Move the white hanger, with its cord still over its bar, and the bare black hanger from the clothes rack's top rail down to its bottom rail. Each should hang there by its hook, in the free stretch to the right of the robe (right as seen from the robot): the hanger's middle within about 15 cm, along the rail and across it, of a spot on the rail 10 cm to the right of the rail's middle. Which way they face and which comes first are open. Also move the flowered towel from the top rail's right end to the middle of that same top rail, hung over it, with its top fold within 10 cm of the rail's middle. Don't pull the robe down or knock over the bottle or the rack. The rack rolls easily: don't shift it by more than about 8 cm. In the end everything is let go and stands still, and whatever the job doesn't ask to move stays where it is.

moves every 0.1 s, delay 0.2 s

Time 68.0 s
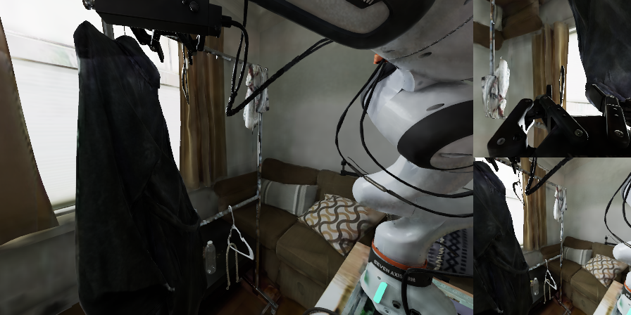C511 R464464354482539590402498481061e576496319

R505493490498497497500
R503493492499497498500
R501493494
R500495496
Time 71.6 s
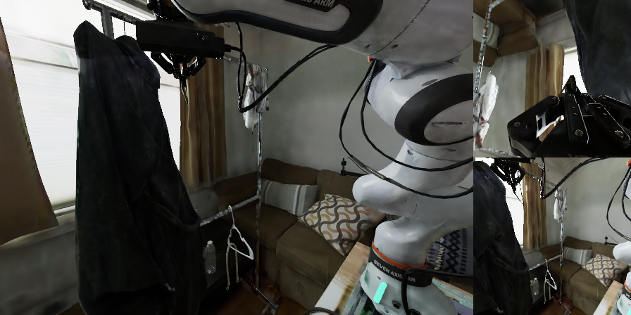C511 R461471373479556580403500475006e581489326

R499494503502501501494
R498486508505501501494
R497478513507501502494
R496470517509501502494
R496471517509501502494
R497474514509500501494
R497479510509500500494
R498482507508500499494
R498483507508500499494
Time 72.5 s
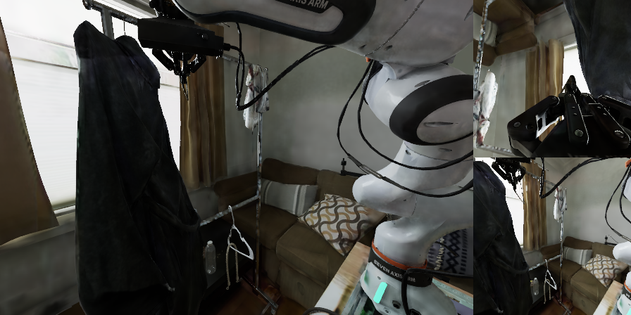C511 R460468376478554581403498475006e580489327

R498484507507500499494
R498486506506500499494
R499490504505501499494
R499494503503501500494
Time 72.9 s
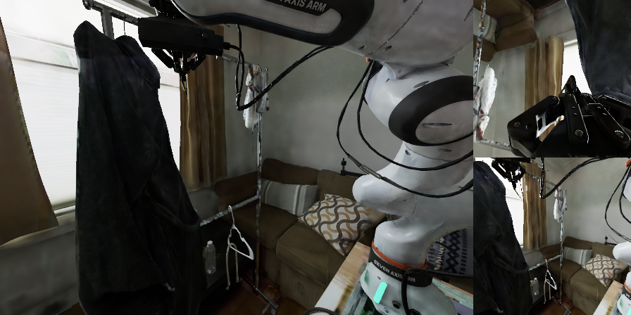C511 R460466377478552583403499474006e580489327

R500497501
hold
hold
hold
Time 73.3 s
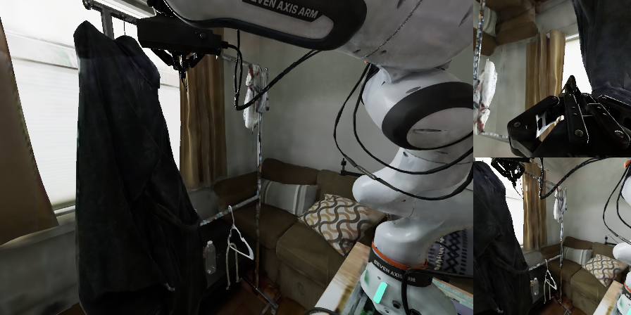C511 R460464378478548585403500475006e578490327

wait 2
R501502500
R501502500
R501502500
R501502500
R501502500
R506502486498499499494
R512501472497498499494
R516501461497497499494
R521502453496497499494
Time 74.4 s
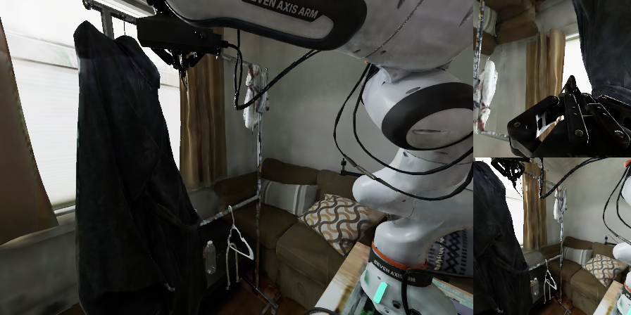C511 R460464377478548585403500475006e579490326

R524504453495497499494
R522507461495498499494
R527516471494499499494
R531524479493499499494
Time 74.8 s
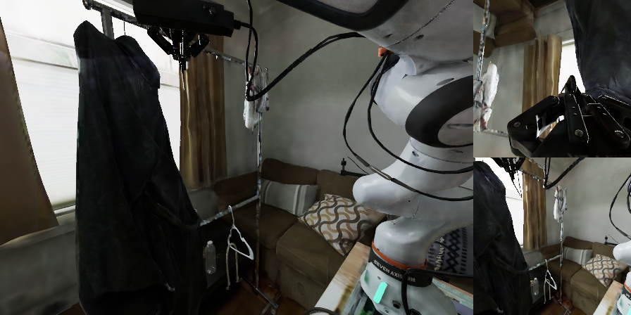C511 R465463363475551583404501471006e584488323

R526525487493499499494
R527534496491499498494e547476509
R528541504490499497494e549475519
R530546509490499497494
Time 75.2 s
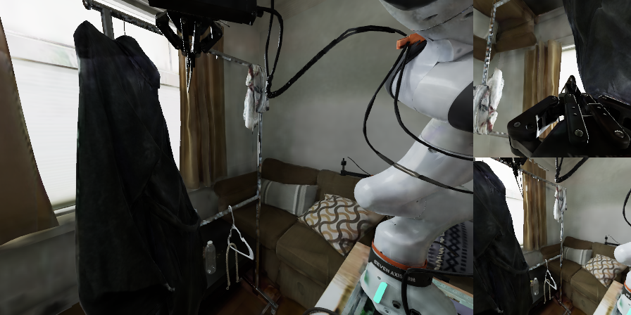C511 R473465356475554580405501470006e594484322

R528551509489497497494
R525556507489496497494
R522559507489496497494
R514548504492497498494
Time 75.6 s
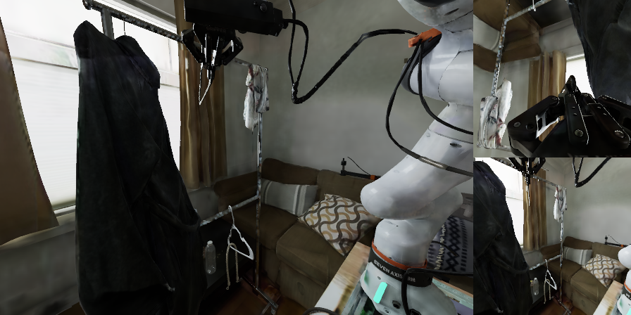C511 R485472360477561576404501471006e607478326

R518545503493498499494
R524542504493499499494
R531543506493500499494
R528534504496499499494
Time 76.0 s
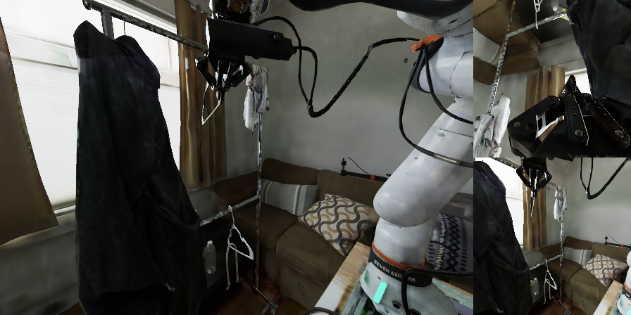C511 R489484363477570568406502467006e617475330

R529535506496499499494
R531538506495498499494
R535543508493498498494
R529535507495498499494
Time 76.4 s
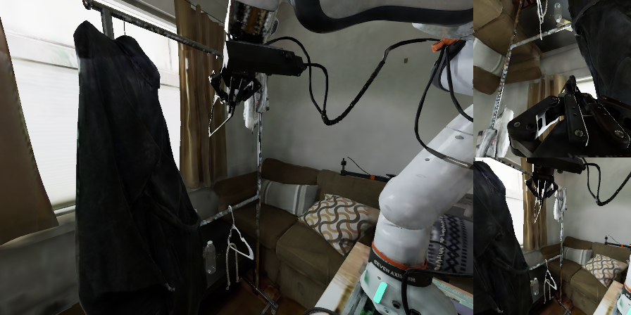C511 R496493366479574564405501468006e626476327

R530536507494498499494
R531539507493498498494
R534544507492497498494
R527537505494498499494
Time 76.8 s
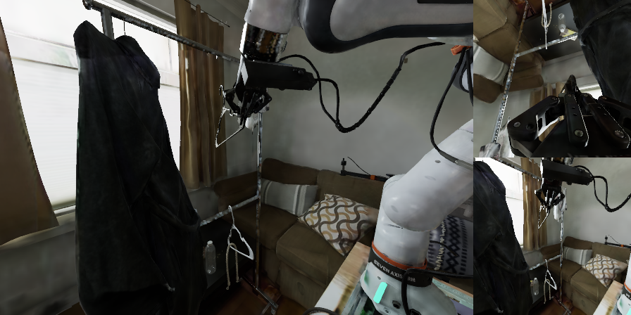C511 R504501369481578559406501467006e634478325

R528538506494498499494
R530539505493497499494
R534543507492497498494
R527536505493497499494
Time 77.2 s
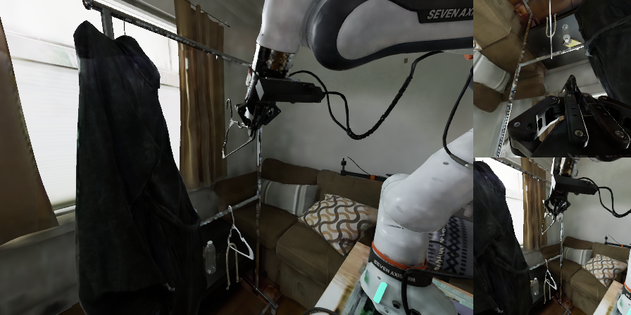C511 R512509372483582554406502467006e641480324

R528538505493497499494
R529540505492497499494
R533544506491497499494
R527537504493498500494
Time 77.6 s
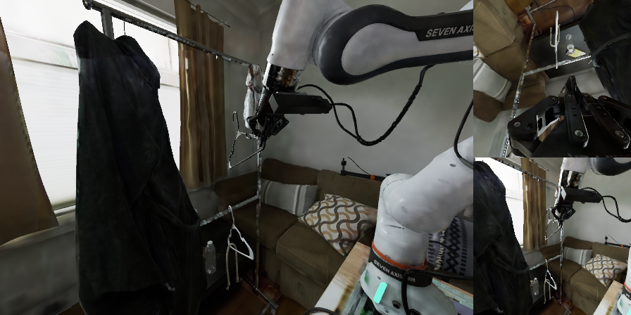C511 R520518375485586548406503465006e647482323

R527538504493498500494
R528540503493497500494
R531544505492497499494
R525537503493497500494
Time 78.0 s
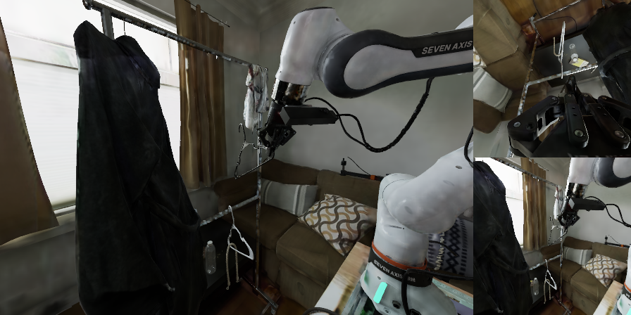C511 R528526379486590542406502465006e653484323

R524539503493498500494
R524542503493498500494
R525548504493497500494
R524552506493497500494
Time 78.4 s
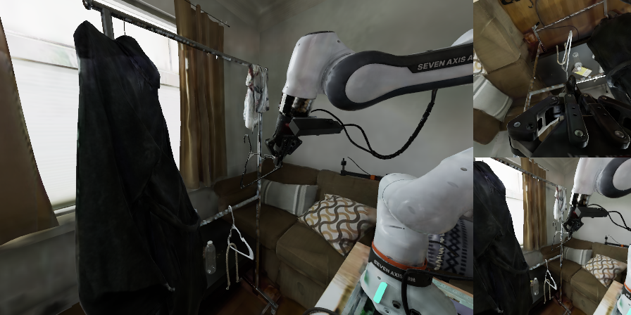C511 R535535382488592537407502464006e658487323

R523555506494497501494
R520555505495498501494
R517556504496498501494
R514557503497498501494
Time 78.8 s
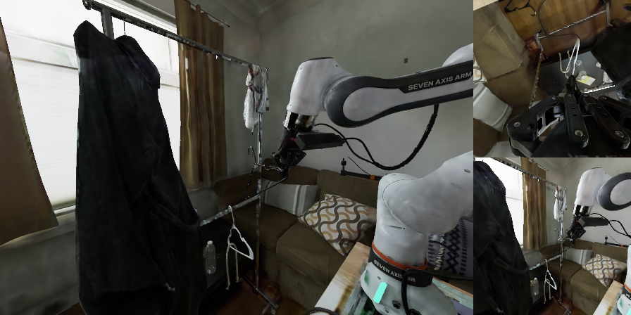C511 R541547386490594532407502463006e661489323

R511556503497498502494
R508557503498498502494
R505558504
R503559504500499502494
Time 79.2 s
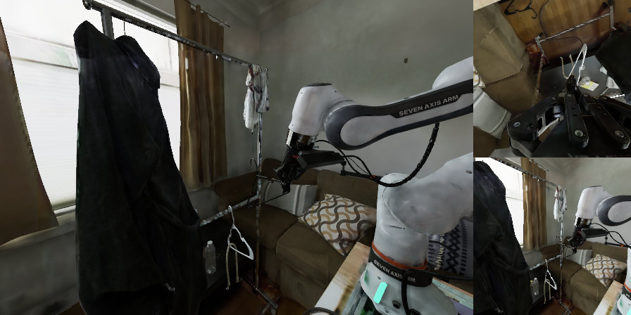C511 R545561389490595530408502462006e663489323

R502546502
R501547502
R499548504501501501494
R498554507502501501494
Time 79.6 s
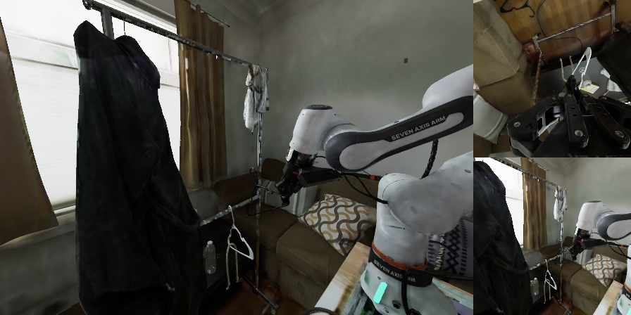C511 R545574391487594530408500460006e661488323

R500546506
R501548508501502500494
R499548510502502500494
R498553512503502500494
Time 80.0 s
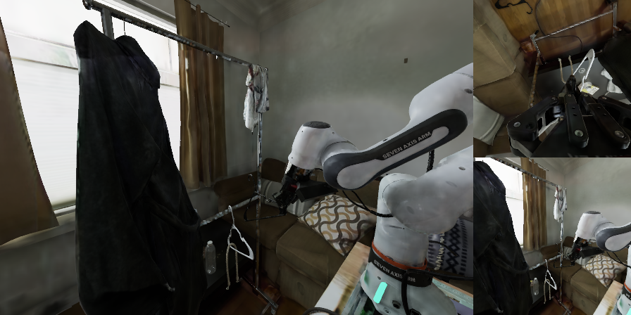C511 R544585393485594532409499459006e654484324

R498556515503502500494
R497558517503502500494
R496556516
R494555517501502501494
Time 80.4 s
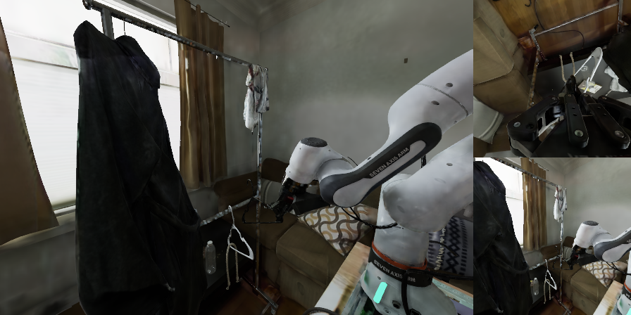C511 R542596398484592536409500459006e641479326

R492554518500502501494
R489550517500502502494
R486548519500501503494e404512523
R484548521501501503494e401523518
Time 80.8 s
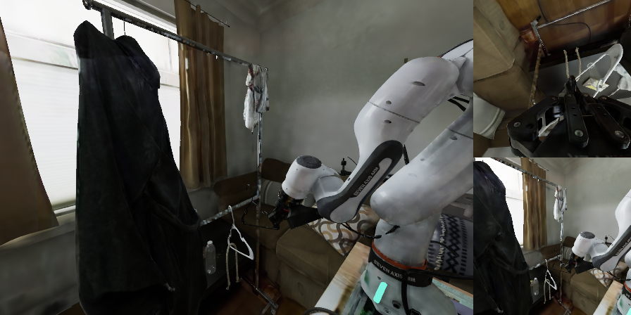C511 R541609406484590541408502460006e618476329

R486544518501501503494e411527513
R487547522502501503494e406539508
R489550526504501503494e402551503
R495543522504502502494e420547499
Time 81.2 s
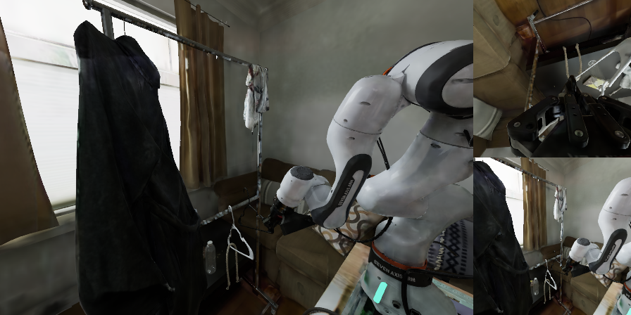C511 R536618412482588543408501460006e596479333

R499545520505502500494e424554492
R500542517505502500494
R499532512505502501494
R501529505504502501494
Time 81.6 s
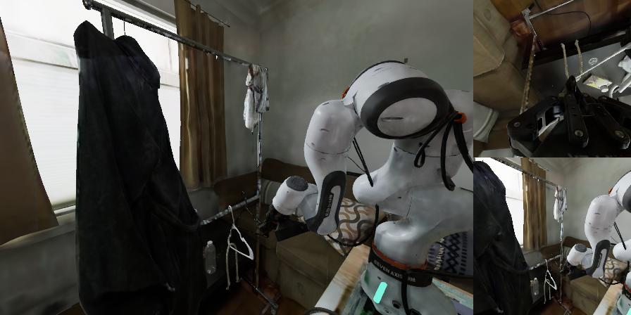C511 R533628418479587544409499460006e576488335

R502526498503502501494
R503524494
R503518495
R503515496
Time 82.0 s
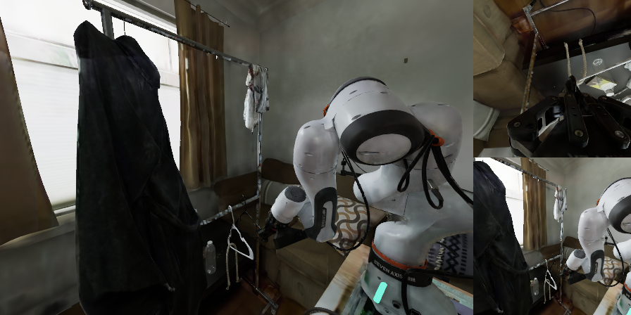C511 R533636420480586547408501460006e566498333

R503513496
R503513496
R503513495
R503513495
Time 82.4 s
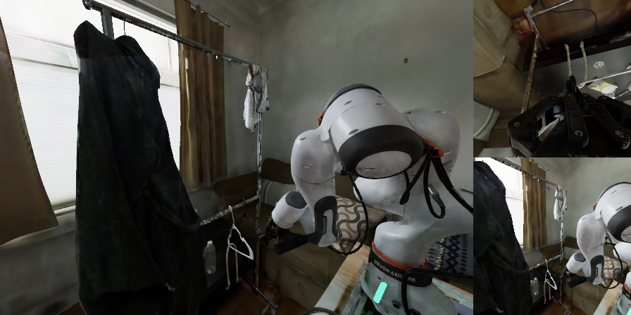C511 R534639418481586548409502460006e563503330

R503513494
R503511496
R502509497
R502506498
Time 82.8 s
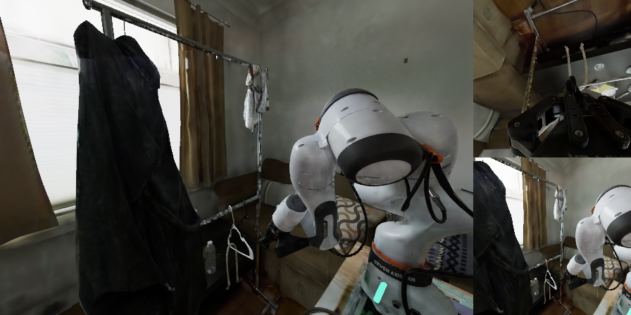C511 R534642417481586548409502460006e561506329

R501505499500502503494
R501504498500502503494
R501504498e496505501
R502504498e497504501
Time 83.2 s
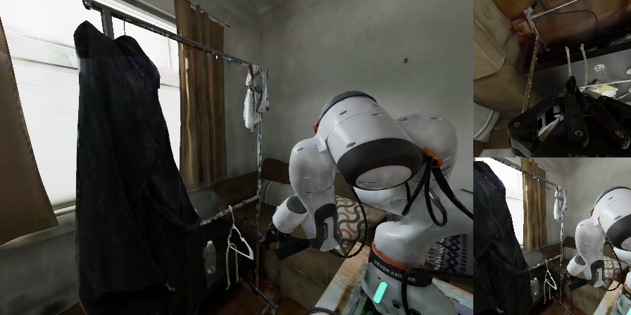C511 R534642417480585548408502460006e560507328

R503503499
R503500500
R503500500
R503499499
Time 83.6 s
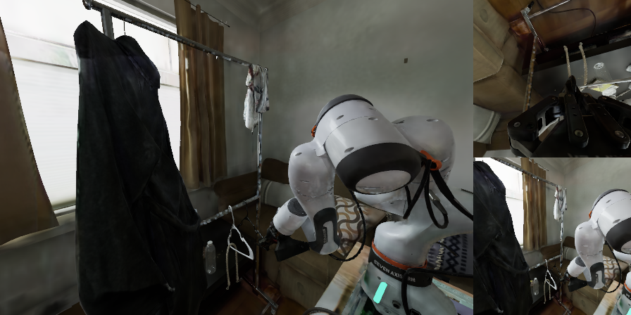C511 R534644417479585549408499462006e559509328

R502499499
R502499498
R501499498
R500499498
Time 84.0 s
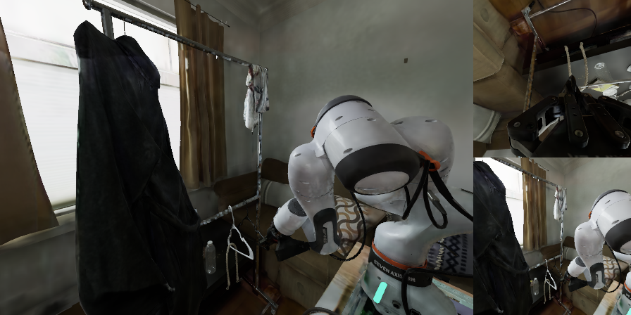C511 R535644417479585549408500461006e559509328

R500499498
R500499498
R499499498
R499499498499500500534
R500499498499500500534
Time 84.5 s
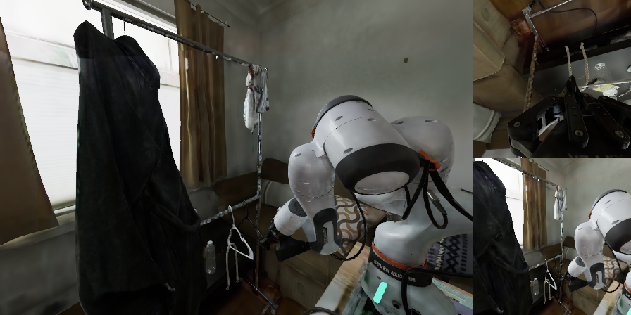C511 R535644417479585549408500461006e559509328

R500500499499500500532
R500500500500500500522
R500500501500500499513
hold
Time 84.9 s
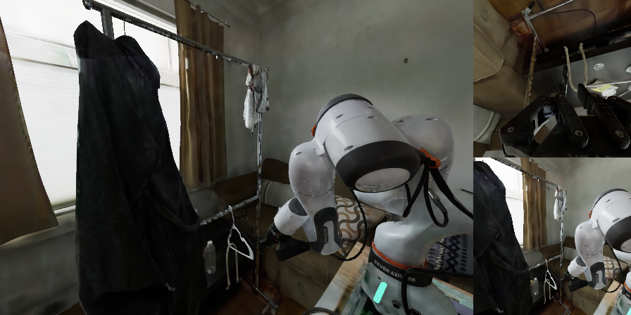C511 R535643416479585548408499461032e559508329

hold
hold
hold
hold
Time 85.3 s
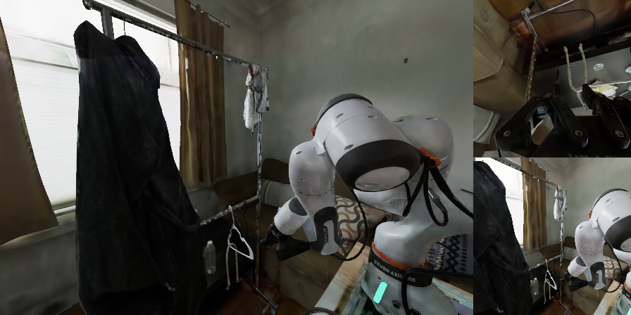C511 R535643416479585548408499461040e560508329

hold
hold
hold
hold
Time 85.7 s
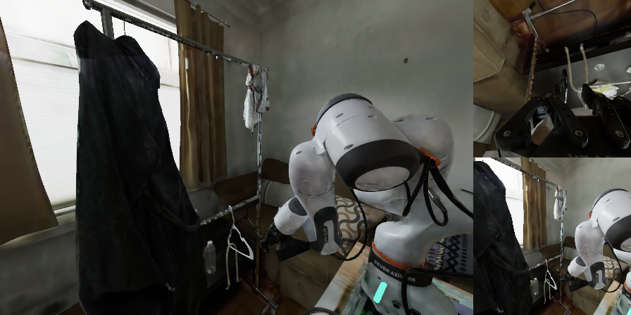C511 R535643416480585548408500461040e560508329

hold
hold
hold
R503479490496500499510
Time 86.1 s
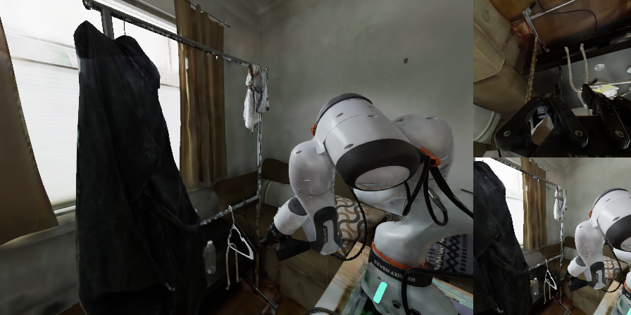C511 R535643417480585548408500461040e560507329

R508458481492500497510
R511438472488500496517
R516430460484500497509
R521434458483498498510e647411535
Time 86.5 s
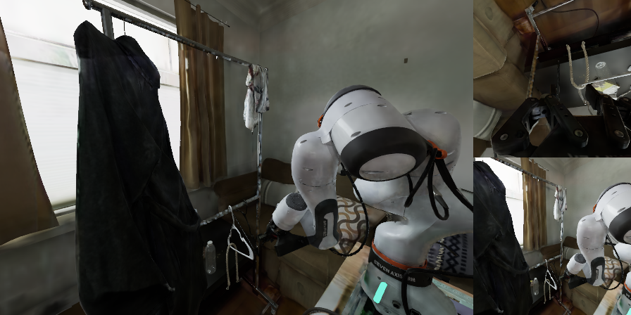C511 R534637418482585549408503461051e566501330

R525439461484496498500e649434529
R526436476488493498500e643456515
R524426491492491499500e641473501
R522414503496489501500e642487490
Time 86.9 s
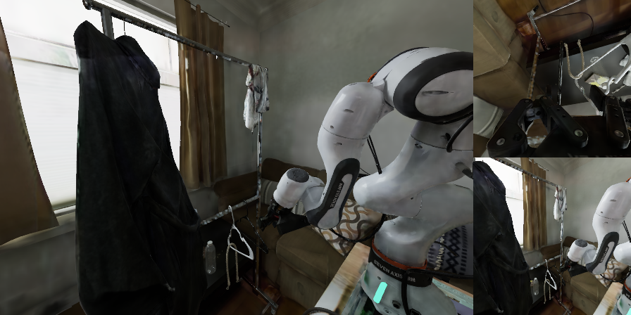C511 R536618415483588544408501461062e594480334

R517424502496490502500e623493488
R515413507498489504500e626502481
R510426501498490505500e608506481
R509418503500489507500e607514476
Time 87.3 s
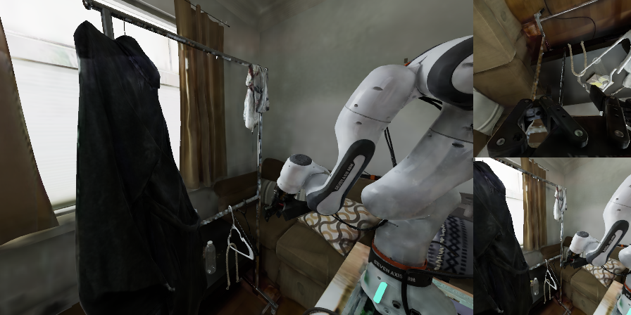C511 R541607419485590542410505457062e613474336

R507413506501488508500e600521473
R506411511503489509500
R505413514505489509500
R504416516506490509500
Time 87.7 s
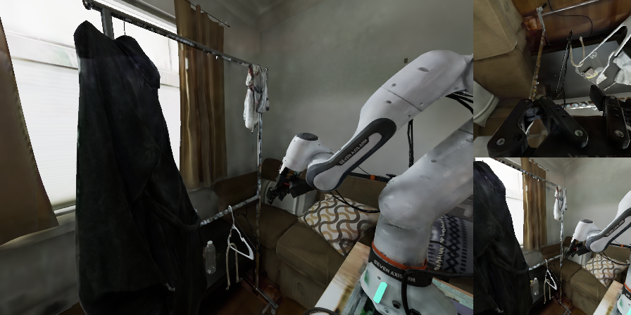C511 R545587425480590540414503449062e635475333

R503418517506490509500
R502420518505489510500
R501420519505489511500
R500421520505488511500
